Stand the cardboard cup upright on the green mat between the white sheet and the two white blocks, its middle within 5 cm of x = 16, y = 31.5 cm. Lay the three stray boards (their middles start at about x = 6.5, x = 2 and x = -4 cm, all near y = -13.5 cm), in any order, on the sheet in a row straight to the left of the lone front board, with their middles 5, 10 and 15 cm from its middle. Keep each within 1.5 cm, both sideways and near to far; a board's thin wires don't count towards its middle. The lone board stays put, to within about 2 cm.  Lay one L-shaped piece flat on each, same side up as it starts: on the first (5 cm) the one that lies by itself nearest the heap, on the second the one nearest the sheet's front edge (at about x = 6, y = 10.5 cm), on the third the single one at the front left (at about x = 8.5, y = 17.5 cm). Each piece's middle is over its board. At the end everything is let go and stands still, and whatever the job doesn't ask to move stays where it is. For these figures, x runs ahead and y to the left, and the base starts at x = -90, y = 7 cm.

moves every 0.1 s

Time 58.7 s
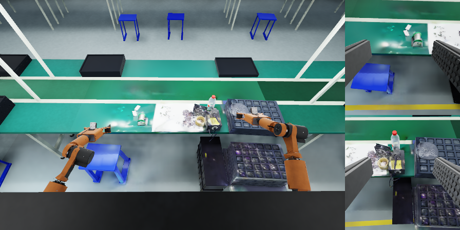C554 R602689393502568574600500497073e603646256 L400701381500566575600500500073e394649241 E500554

B505502498
R500494503 B509504499
R500494503 B514506500
R500497502 B516508500
R500497502 B517509500
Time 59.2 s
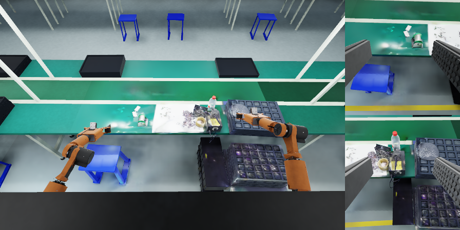C555 R603690385502568574600500498073e605647248 L401702372499566575600499501073e397650232 E500554

R499496502 B518509500
R500498501 B518509500
B518509500
B518510500
B518510500
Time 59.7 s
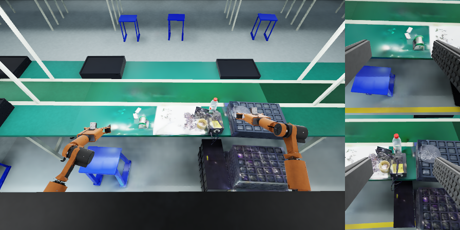C554 R603691393502568574600500498073e605648255 L402703379500566575600499501073e397651239 E500554

B518510500
B518510500
B518509500
B517509499
B517509500
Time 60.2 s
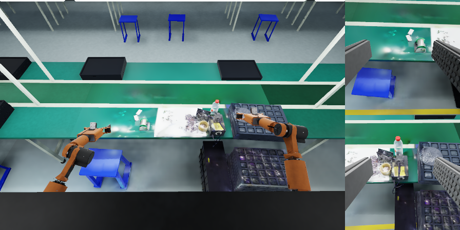C554 R604690396501568574600500498073e607647258 L403702381499566575600499502073e399650241 E500554

B517509500
B518510500
B518510500
B518510500
B518509499
